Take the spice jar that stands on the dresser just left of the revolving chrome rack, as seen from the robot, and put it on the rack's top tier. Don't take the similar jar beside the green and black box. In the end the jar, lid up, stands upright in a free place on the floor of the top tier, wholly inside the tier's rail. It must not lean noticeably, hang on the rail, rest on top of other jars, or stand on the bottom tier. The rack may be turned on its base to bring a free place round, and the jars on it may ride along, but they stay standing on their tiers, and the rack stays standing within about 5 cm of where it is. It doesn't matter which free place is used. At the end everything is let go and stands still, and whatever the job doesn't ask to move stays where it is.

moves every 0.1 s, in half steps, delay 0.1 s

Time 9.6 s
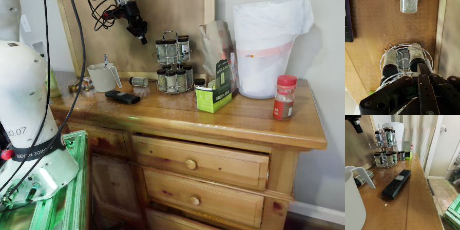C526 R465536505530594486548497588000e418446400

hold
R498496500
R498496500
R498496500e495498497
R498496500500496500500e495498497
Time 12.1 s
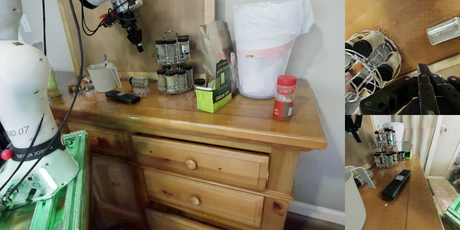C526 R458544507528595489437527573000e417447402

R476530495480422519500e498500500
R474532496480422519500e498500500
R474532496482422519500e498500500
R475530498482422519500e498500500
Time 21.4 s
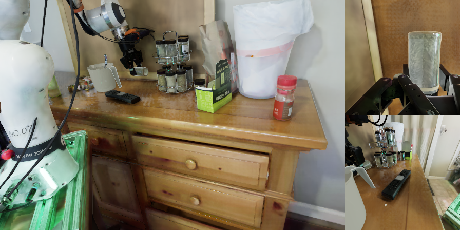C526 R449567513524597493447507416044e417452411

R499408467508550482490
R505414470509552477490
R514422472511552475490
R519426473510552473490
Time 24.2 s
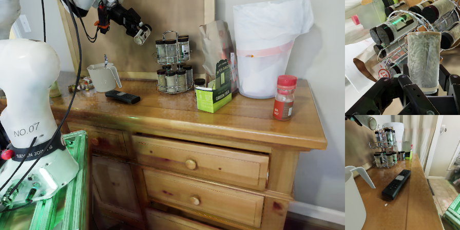C526 R469523499576558469472571564044e408448407

R527496500532528462490
R529496500532528462490
R530500497534526461490
R532502497534524461490
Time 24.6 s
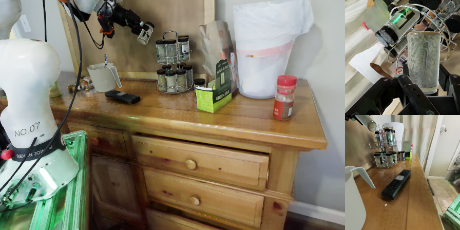C526 R473522498581547466498560580044e408450410

R536504494534522461490
R539508489534520461490
R540510487536520461490
R539512483536518461490
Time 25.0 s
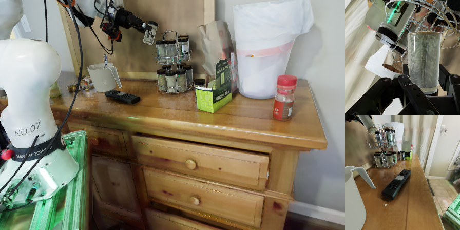C526 R478521498585539464516545588044e408451412

R535514482536516461490
R531514483534514461490
R525518484534512461490
R519520485532510462490
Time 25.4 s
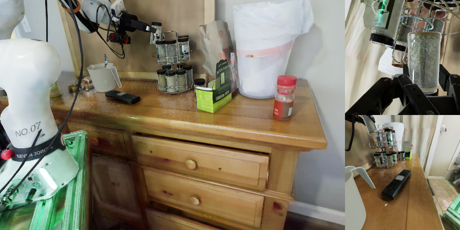C526 R483522496588529462532522592044e408453415

R513518487524506470490
R509520488517504478490
R509520488511502485490
R510518490508500490490
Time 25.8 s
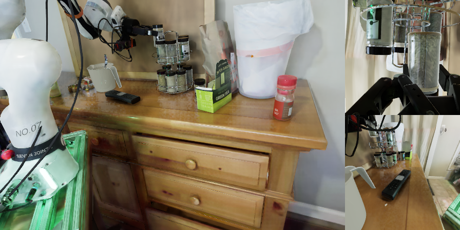C526 R485524495590521461539503592044e408454417

R508518490503500493490
R508520490
R506516492
R505514493
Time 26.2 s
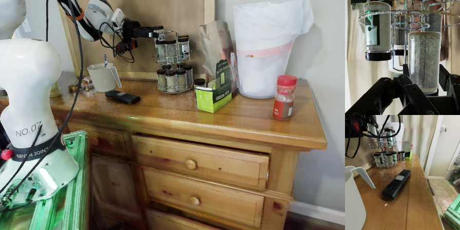C526 R486526494590520461540501592044e408455418

R503512493
R503510493
R503510493
R503508495
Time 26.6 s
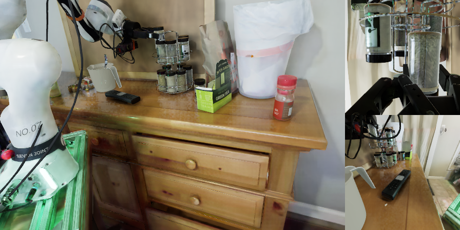C526 R486526494590520460540501592044e408455418

R503506497
R502504500
hold
hold
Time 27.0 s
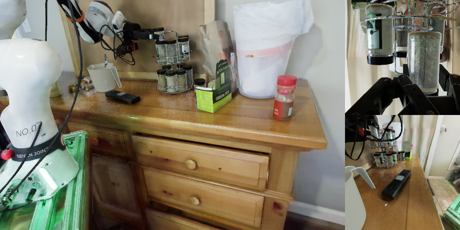C526 R486527493590518461540501592044e408455418

hold
hold
hold
hold
hold
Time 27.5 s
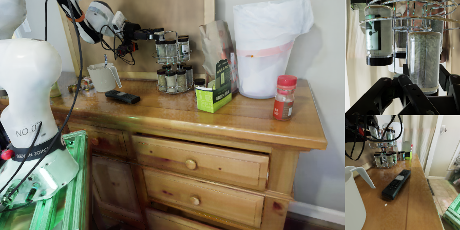C526 R486527493590519461539501592044e408455418

hold
R502500498502500502490
R503502497
R503506497
R503508495
R501514496
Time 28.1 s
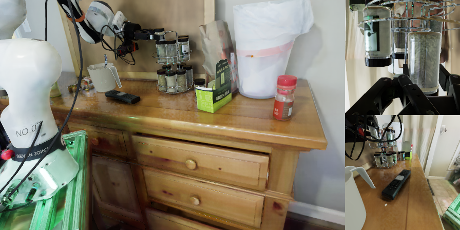C526 R486528493590519462539501592044e408455418

R501518496
R499516496
R502518498
R502520498
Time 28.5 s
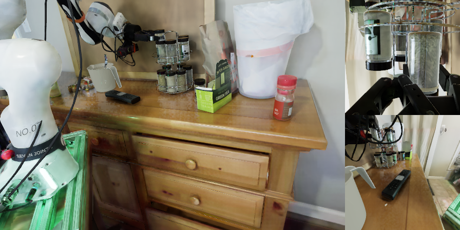C526 R486529493590520462539500592044e408455418

R502520500
R502522500
R502518502
R502516502
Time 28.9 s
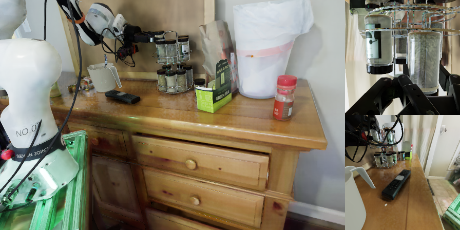C526 R486531493590520462538500592044e408455418

R502512502
R502510502
R502510502
R502510502
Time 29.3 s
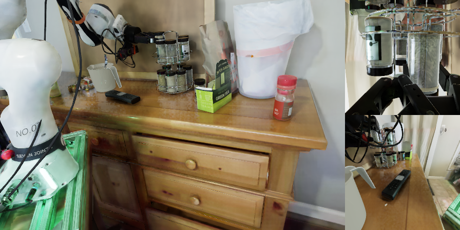C526 R486531493590520462538500592044e408455418

R502508502
R502504502
hold
hold
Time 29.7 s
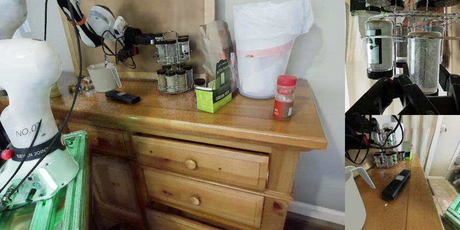C526 R487532493590519462539501592044e408456419

hold
hold
hold
hold
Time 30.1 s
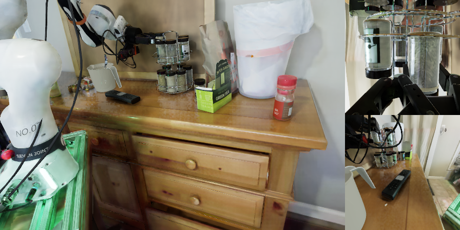C526 R487532493590519462539500592044e408456419

R498502498
R498502498
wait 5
R500504498
R498512498
R498516500
R500520500
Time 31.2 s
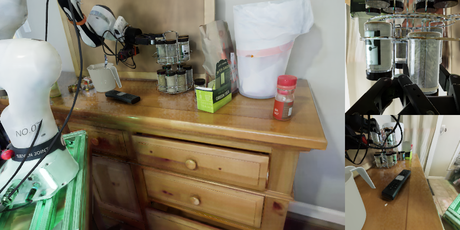C526 R487533493590520461539501592044e408456420

R500518500
R500518500
R500520502
R500516502
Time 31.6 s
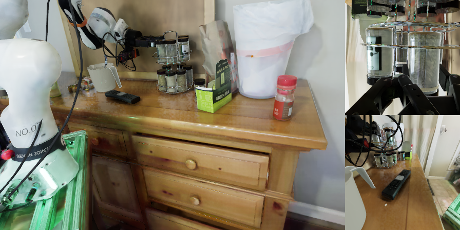C526 R486535493590520461539502592044e408457421

R500510502
R500506502
R500504502
R500504502
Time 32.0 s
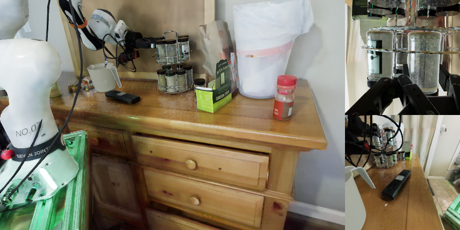C526 R486537493590519461539503592044e408458421

R500504502
R500504502
hold
hold
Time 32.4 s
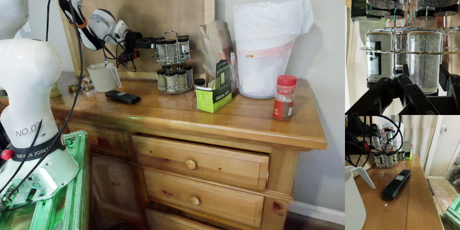C526 R486537493590520461539501592044e408458421

hold
hold
hold
hold
R502500500500498502515
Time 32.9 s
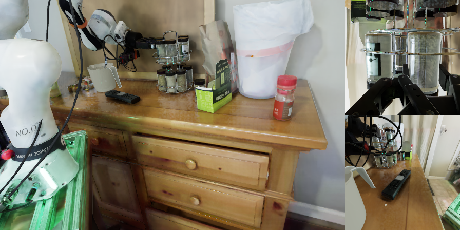C526 R486537493590520461539500592044e408458421

R502498500500498502515
R500498498500500502515
R500496498498500500508
R490488502
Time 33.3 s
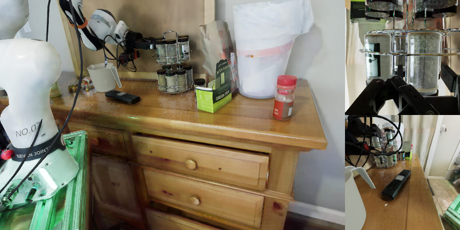C526 R487537493590520462539500592059e408458421

R481480504
R456460514
R435442521
R417430525
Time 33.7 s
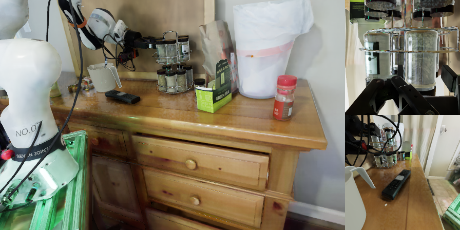C526 R484536495590521462539499592058e408457421

R407424525
R419434521
R432446518494502501500
R459464507494502501500
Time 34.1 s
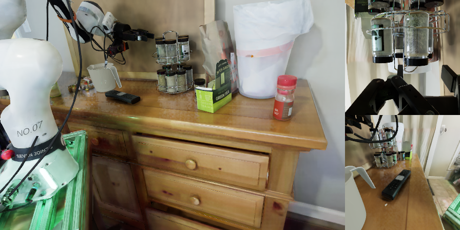C526 R472527500591521463538498593058e404456420

R478476501494504499500
R490484494494504499500
R492486494494504499500
R492488494494502499500
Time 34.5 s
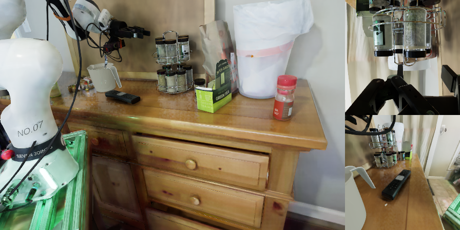C526 R469525501590522464538498593058e403456420

R492488494494502499500
R493490495494502499500
R493492497
R496496499
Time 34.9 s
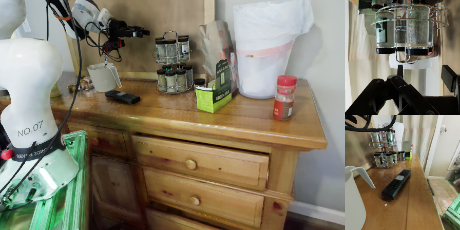C526 R469524500590521462539500592058e403456420

hold
hold
hold
hold
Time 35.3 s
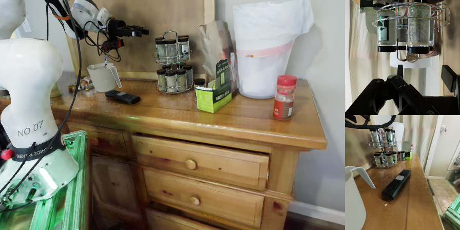C526 R468523500590521462539501592058e402456420

hold
hold
hold
hold
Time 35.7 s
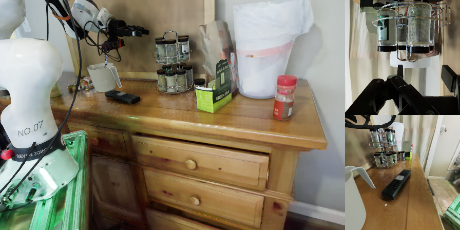C526 R468523500590521462539501592058e402456420

hold
hold
hold
hold
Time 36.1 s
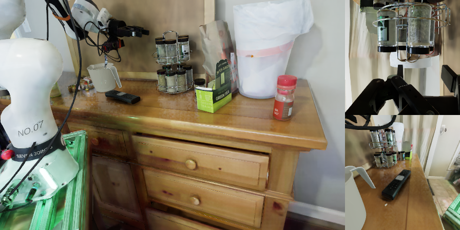C526 R468523500590521462539501592058e402457420

hold
hold
hold
hold
